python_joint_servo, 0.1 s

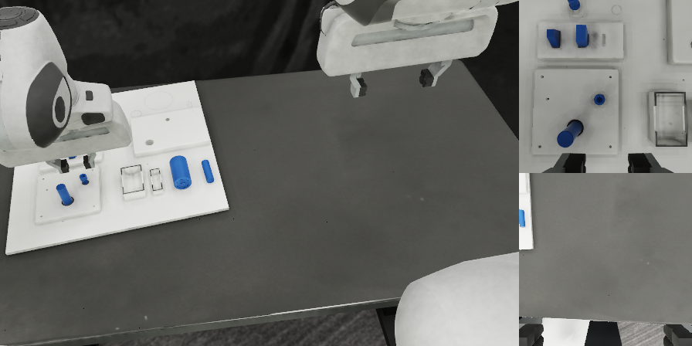R joints 0 -38 1 -158 0 120 45, 334 -242 320, 1 -2 -100, 2 -100 2, 78. L joints -4 13 0 -145 1 162 35, 471 220 107, 6 1 -100, 9 -100 0, 28. Camera -122 5 700, 66 -11 -75, -17 -99 0
right.servo_j([0.007, -0.669, 0.017, -2.756, -0.006, 2.099, 0.791])
right.gripper.move(0.078)
left.servo_j([-0.072, 0.226, 0.005, -2.534, 0.022, 2.823, 0.613])
left.gripper.move(0.028)

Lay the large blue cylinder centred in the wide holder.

left.servo_j([-0.127, 0.265, -0.010, -2.479, 0.031, 2.788, 0.536])
left.gripper.move(0.050)
